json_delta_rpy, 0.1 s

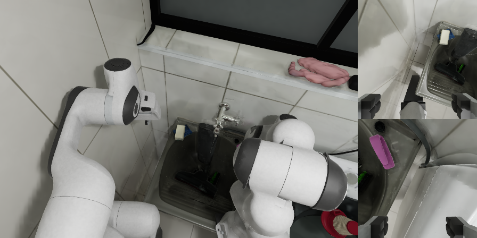R 296 -424 167, -10 -11 -99, 10 -99 10, 64. L 316 199 452, 0 1 -100, -1 -100 -1, 78. Camera -108 49 1107, 55 -2 -83, -2 -100 1

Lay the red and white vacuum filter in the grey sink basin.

{"right": {"position": {"x": -10.2, "y": -9.2, "z": 8.6}, "rotation": {"roll": -1.0, "pitch": 0.9, "yaw": -2.5}, "grip": 0.93}}
